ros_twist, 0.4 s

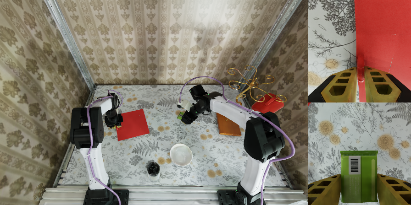R 396 -93 97, 19 34 -92, 85 -52 -2, 47. L 379 328 13, -1 1 -100, 27 -96 -2, 8. Camera -70 77 811, 63 2 -78, 1 -100 -1

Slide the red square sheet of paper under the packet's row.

right_twist: {linear: {x: -0.001, y: 0.000, z: 0.003}, angular: {x: 0.00, y: 0.00, z: 0.00}}
right_gripper: {position: 0.037}
left_twist: {linear: {x: -0.026, y: -0.146, z: 0.047}, angular: {x: 0.01, y: 0.01, z: -0.09}}
left_gripper: {position: 0.000}
